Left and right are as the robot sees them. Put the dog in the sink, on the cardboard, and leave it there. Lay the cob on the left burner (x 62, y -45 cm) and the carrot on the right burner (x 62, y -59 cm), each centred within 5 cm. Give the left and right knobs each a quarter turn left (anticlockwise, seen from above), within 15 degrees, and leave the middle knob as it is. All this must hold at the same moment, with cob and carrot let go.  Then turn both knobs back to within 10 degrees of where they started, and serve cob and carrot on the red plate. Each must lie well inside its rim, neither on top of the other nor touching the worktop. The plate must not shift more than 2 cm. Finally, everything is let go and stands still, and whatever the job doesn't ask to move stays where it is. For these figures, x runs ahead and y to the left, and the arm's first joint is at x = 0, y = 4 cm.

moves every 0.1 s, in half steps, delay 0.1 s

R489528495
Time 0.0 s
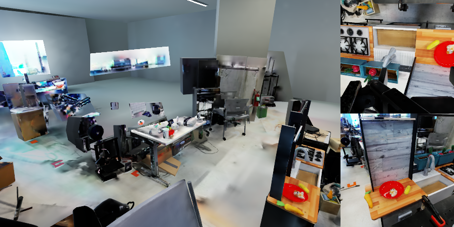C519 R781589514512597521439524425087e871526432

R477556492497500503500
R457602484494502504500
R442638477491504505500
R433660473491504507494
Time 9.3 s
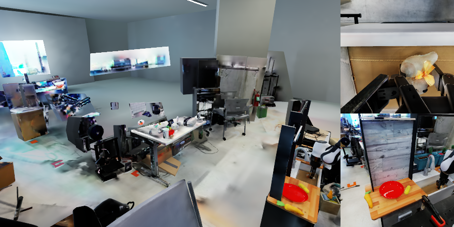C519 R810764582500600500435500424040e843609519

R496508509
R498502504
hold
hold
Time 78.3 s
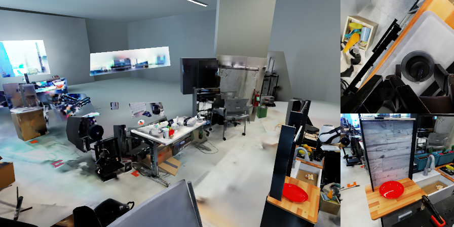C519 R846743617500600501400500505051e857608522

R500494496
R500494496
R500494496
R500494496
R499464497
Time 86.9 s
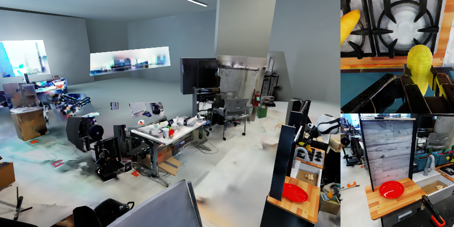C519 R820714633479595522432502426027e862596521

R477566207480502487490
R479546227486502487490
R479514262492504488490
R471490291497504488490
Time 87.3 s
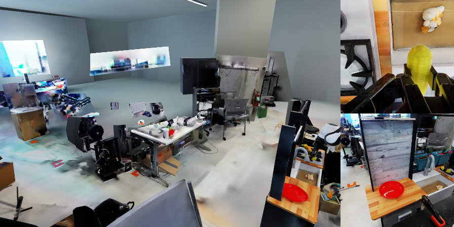C519 R811727596482598512434497425027e856583518

R462478307498504488490
R443472319500504491490
R429470327501504492490
R413468344501506492490
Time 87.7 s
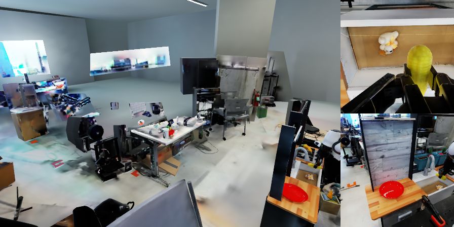C519 R801730569486599509435497424027e844574512

R401466357501506494490
R388462375503506497490
R381460387506506501490
R375462400507508503490
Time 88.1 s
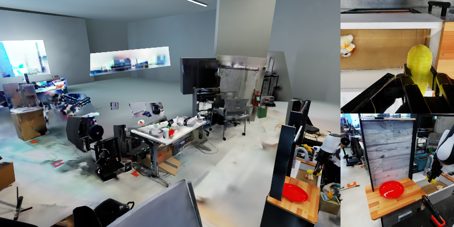C519 R782729548488599507436498423027e827570502

R372462408509508504490
R367464414510508507490
R362464421510506507490
R357468427509506508490
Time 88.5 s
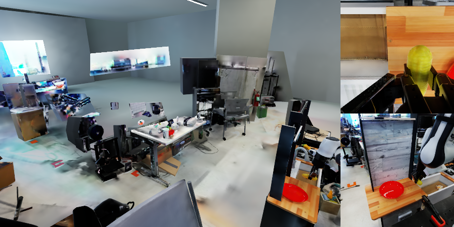C519 R760726532486599509436498423027e813569490

R353470432509506508490
R366508446508508506490
R379546456507508503490
R418584482506508501490
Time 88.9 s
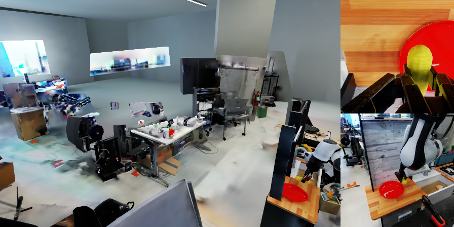C519 R740722520482598512437498422027e804569479

R452610505504508500490
R479604524504508500490
R490586533504506502490
R489556530504506502490
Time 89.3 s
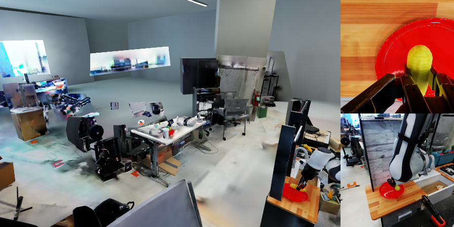C519 R730736515483598513437499423027e796582475

R487534525503506503490
R487514520503506503490
R490504518503506503490
R495498515503506503490
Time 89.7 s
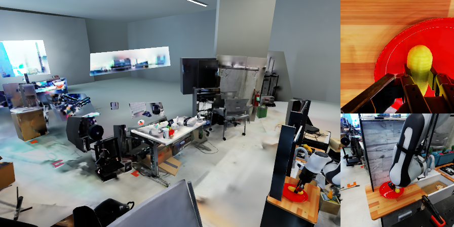C519 R729742517483598514437500423027e794589476

R498498514503506503490
R501498513503506503490
R502498512503506503490
R500498511503506503490
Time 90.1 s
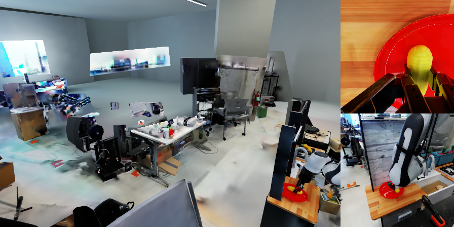C519 R728742517483597514436500423027e794590476

R499498506
hold
hold
hold
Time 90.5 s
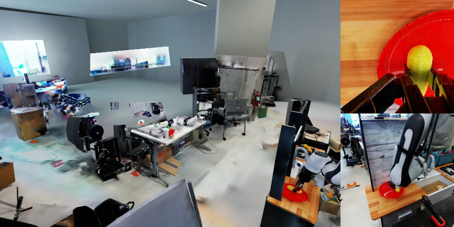C519 R728742519482597515434499425027e794590476

hold
hold
hold
hold
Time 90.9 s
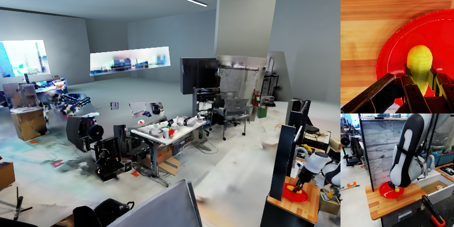C519 R728742518481597516434500425027e794590475

hold
hold
hold
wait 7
R503500499498500499520
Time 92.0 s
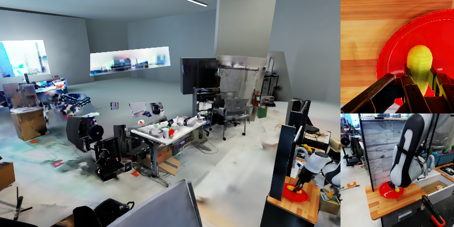C519 R728742519482597516434500425027e794590475

R503500499498500499519
R501498498498500499519
R501498498498500499511
hold
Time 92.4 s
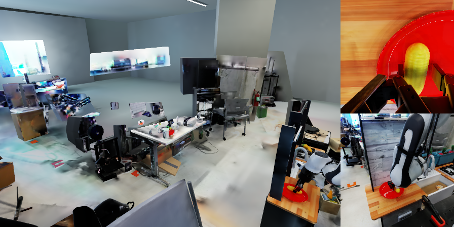C519 R728742518482597516434500425045e794590475

hold
hold
hold
hold
